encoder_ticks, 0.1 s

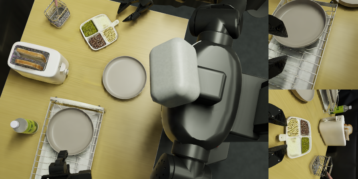R joints 20 -44 -5 -72 -33 -20 56, 371 -392 66, 65 65 -39, 70 -72 -3, 47. L joints -26 59 -22 -85 -29 -62 -71, 411 315 146, 10 -31 -95, -31 89 -32, 46. Camera 157 181 1353, 5 -18 -98, -97 -25 0
2274,1547,1987,1227,1678,1822,2684,47,1749,2722,1794,1077,1717,1344,1237,46

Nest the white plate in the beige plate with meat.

2253,1557,1991,1260,1687,1792,2694,48,1725,2711,1779,1098,1712,1315,1232,45
